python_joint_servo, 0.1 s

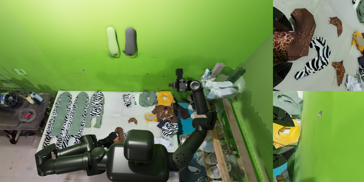R joints -86 -44 50 -68 -124 79 -58, 624 -297 279, 56 5 -83, 9 -100 0, 52. L joints 118 77 71 -157 49 28 7, 193 167 31, 33 -52 -79, -84 -55 1, 77. Camera -91 15 1328, 52 1 -85, 3 -100 1
right.servo_j([-1.495, -0.775, 0.881, -1.189, -2.157, 1.372, -1.017])
right.gripper.move(0.052)
left.servo_j([2.056, 1.342, 1.242, -2.746, 0.860, 0.496, 0.118])
left.gripper.move(0.077)

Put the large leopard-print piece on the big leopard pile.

right.gripper.move(0.053)
left.servo_j([2.000, 1.454, 1.290, -2.756, 0.990, 0.573, 0.188])
left.gripper.move(0.073)
